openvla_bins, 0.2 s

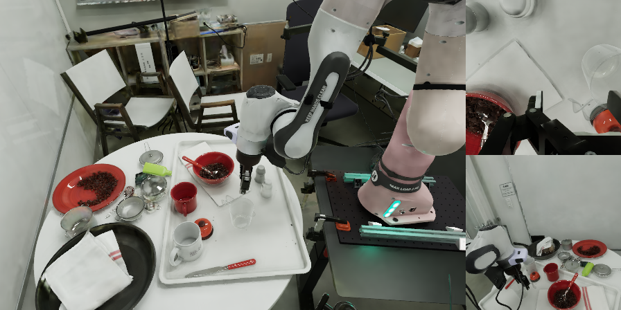R 31 96 862, -12 75 66, -3 66 -75, 68. Camera 778, 0 -75 -67

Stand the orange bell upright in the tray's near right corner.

110 137 118 128 109 119 227
